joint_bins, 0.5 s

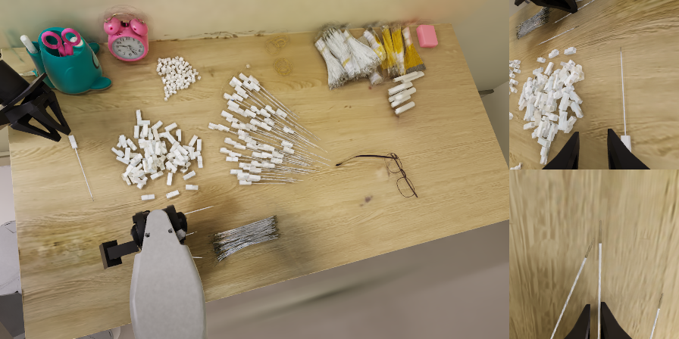R joints -41 -45 77 104 41 7 78, 439 -132 12, -1 -4 -100, 40 92 -4, 8. L joints -12 30 -6 -108 -23 -27 65, 421 147 78, 18 -80 -57, -77 25 -59, 22. Camera 407 -173 776, 35 5 -94, 72 -65 24

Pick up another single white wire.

128 128 128 128 128 128 128 1 128 128 128 128 128 128 128 61
